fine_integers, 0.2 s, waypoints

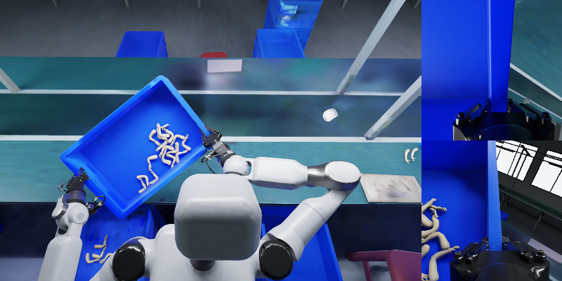R 554 20 336, 86 46 -22, 51 -78 37, 16. L 380 571 250, 84 38 -39, -52 78 -36, 16. Camera -95 -22 1165, 57 0 -82, 1 -100 0
55351,1964,33583,-21768,-10267,-19163,1620,37973,57112,24979,-7880,18051,147,1594

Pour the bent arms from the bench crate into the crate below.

55152,3206,34917,-21288,-10480,-19645,0,37161,57763,25226,-8023,17597,42,0
